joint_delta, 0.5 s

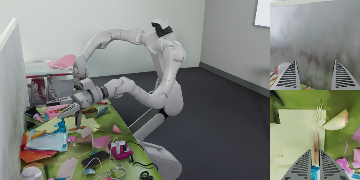R joints 29 3 -136 -54 2 36 45, 431 12 38, 14 0 -99, -3 100 -1, 26. L joints 55 2 -14 -116 -3 48 -1, 610 391 328, 98 19 -11, 20 -98 8, 119. Base. Camera 741 1531 821, -40 -85 -34, -91 42 0

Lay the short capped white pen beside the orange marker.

R624400489289458497456502 L500500500500500500500499 B500500500
